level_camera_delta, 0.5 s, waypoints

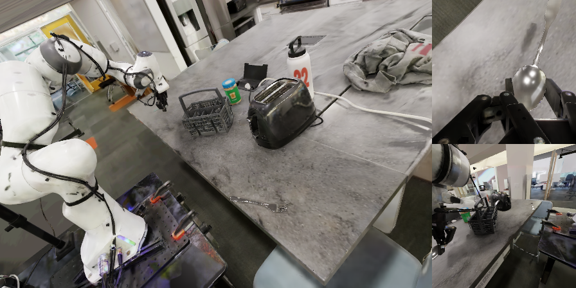R -512 484 1117, -28 93 26, 17 -21 96, 41. Camera 599, -23 59 77, 93 37 0

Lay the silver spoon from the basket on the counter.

R488576522485534533460
